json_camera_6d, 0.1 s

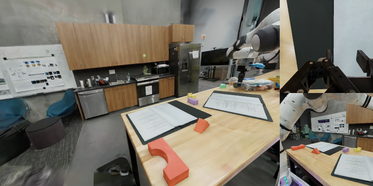R 855 -73 822, 7 95 31, -72 27 -64, 45. Camera 369, -10 -95 -30
{"arm": {"position": [0.855, -0.073, 0.822], "rotation": [0.693, 0.178, -0.698, -0.717, 0.267, -0.644], "gripper": 0.045}}

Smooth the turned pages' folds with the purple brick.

{"arm": {"position": [0.819, -0.061, 0.816], "rotation": [0.659, 0.163, -0.734, -0.746, 0.268, -0.610], "gripper": 0.045}}
